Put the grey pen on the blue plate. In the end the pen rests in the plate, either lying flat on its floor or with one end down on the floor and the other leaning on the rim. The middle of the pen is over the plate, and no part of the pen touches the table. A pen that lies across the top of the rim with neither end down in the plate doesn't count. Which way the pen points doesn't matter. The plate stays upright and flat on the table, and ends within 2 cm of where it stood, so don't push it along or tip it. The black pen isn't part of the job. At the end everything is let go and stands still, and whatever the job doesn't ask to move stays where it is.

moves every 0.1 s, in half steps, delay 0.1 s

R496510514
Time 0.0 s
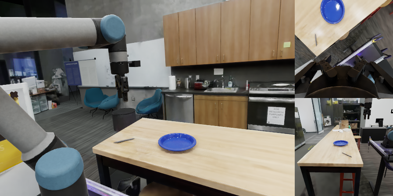C511 R470540436498600501536501407085

R491520528
R480546565500502500490
R471566589500504500490
R462584613498504500483
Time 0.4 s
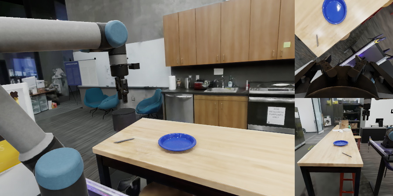C511 R469544444499600501535502407080

R460590617498504500492
R460596621498502500485
R460596619498504500492
R460598617498502500484
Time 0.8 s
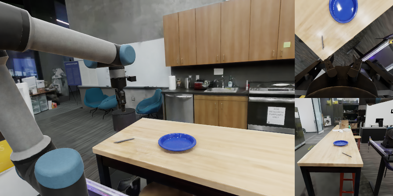C511 R462560466499600501533501406063

R460598615498504500491
R464600613500502500484
R464602613500504500492
R465606611498504500484
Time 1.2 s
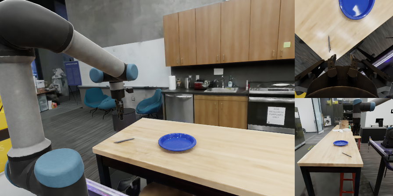C511 R456577487499600501531501405047

R463610609498504500492
R469608593498504500492
R473608581
R480594557
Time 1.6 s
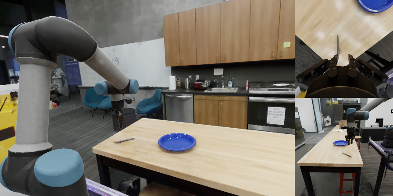C511 R450596506499600500529501404035

R485584542500502498500
R491560518
R494544508
R496522500
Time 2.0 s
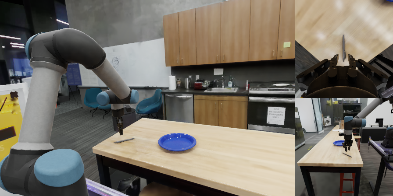C511 R448609513500600501528501404035

R498512498
R498506496
R498506496
R498506496
R498504496
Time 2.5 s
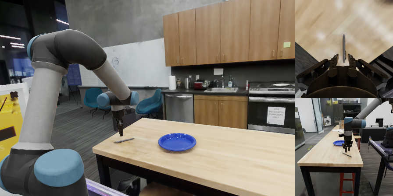C511 R448611513500600501528501404035

R498502496
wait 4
R514512504
R528522507
R534540509500498500500
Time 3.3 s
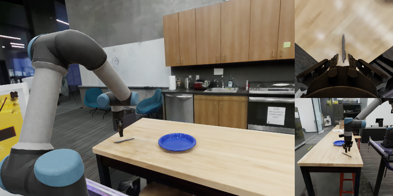C511 R448613513500600500528500404035

R532548509
R520544507
R512532504
R504516502
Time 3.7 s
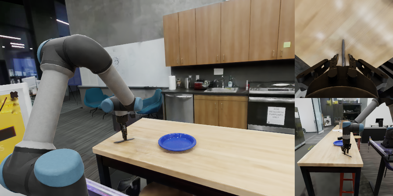C511 R453620514500600500529500404035

R504510502
R504504502
R504502502
R504500502500500500465
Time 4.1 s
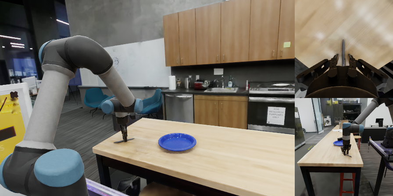C511 R453622514500600500529500404035

R504500502500500500465
R504500502500500500466
R502500502500500500481
R502500500500500500491
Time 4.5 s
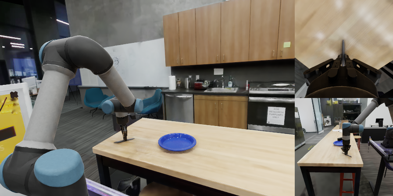C511 R453622514500600500529500404009

R502500500500500500491
R502500500500500500491
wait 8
R504484498
R510468498
R552454484
R587450475
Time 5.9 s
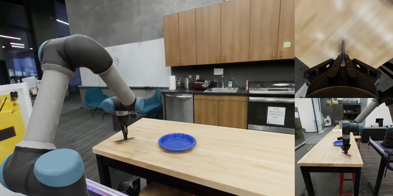C511 R455619514500600500529500404009

R625456464
R633462460
R643472457
R643474457
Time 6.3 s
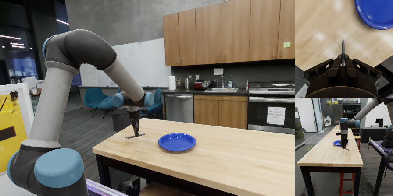C511 R476612507500600500529500404008

R645478457502500500492
R645480457502500500494
R645484457502500500494
R643488459500500500495
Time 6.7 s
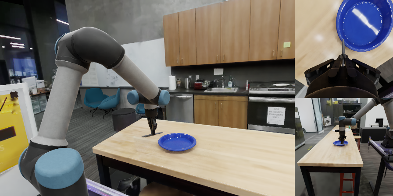C511 R502609499500600500529500404005

R633496462
R623502466500500500493
R599512471500500500491
R581518477500500500491
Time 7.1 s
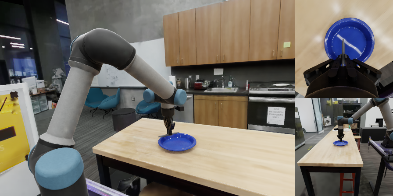C511 R526609492500600500529500404009

R548522486500500500491
R528520493
R510512498
R504506500
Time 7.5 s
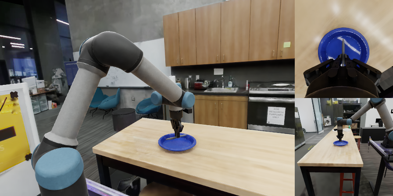C511 R535612490500600500529500404009

hold
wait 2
R500512502
R502524500
R502536500
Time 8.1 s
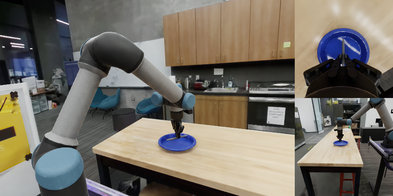C511 R535614490500600500529500404009

R500540498
R498532498
R498524498
R498512498
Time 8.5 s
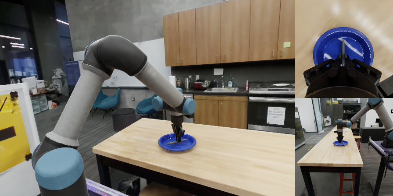C511 R536619490500600500529500404009

R496510498
R496504496500500500514
R496504498500500500511
R498502498500500500525
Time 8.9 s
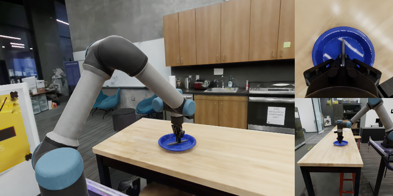C511 R536621490500600500529500404013

R498500498500500500516
R498486498500500500529
R498472500500500500518
R500434500500500500534
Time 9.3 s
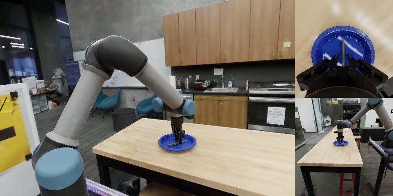C511 R535620489500600500529500404040

R502408502500500500522
R502376502502500500534
R502366502502500498522
R502388502502500498517
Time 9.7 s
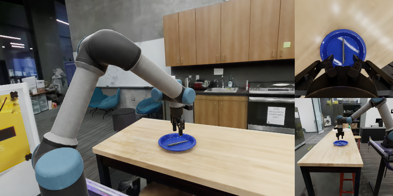C511 R535604489499600500529500404073

R502420502500500498506
R502462502
R502478502
R502492504
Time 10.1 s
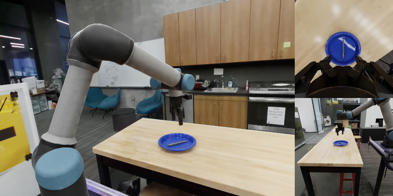C511 R535592489500600499528500404085

R502492504
R502494502
R500494502
R500496502
hold
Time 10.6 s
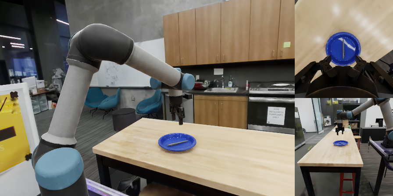C511 R536591489500600500528500404085

hold
hold
hold
hold
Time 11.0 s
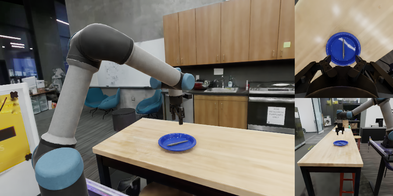C511 R536591489500600500528500404085

hold
hold
hold
hold
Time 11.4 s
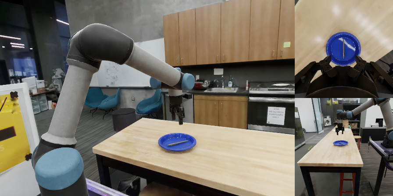C511 R536591489500600500529500404085

hold
hold
hold
hold
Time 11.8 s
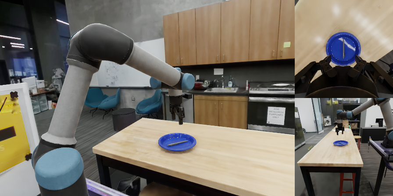C511 R536591489500600500529500404085

done
